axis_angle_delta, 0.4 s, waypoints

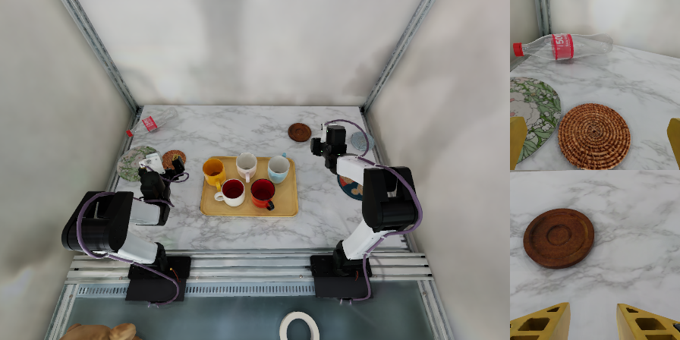R 463 -283 96, 79 0 -61, -2 -100 -2, 31. L 364 335 115, 96 20 -19, 23 -97 11, 93. Camera -109 -6 852, 50 -1 -86, -1 -100 1

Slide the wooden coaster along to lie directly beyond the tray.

right position: 6.8 3.8 0.2; rotation: -0.10 0.94 0.33 20.6; gripper: 3.0
